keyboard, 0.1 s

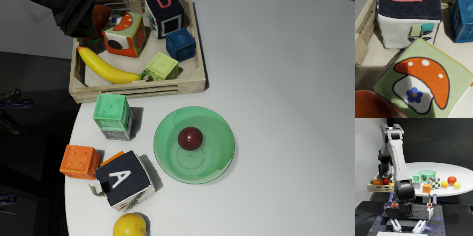R -207 466 453, 61 75 27, 40 -1 -91, 41. Camera 543, -1 90 43, 100 1 0

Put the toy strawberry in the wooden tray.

> r1 x5
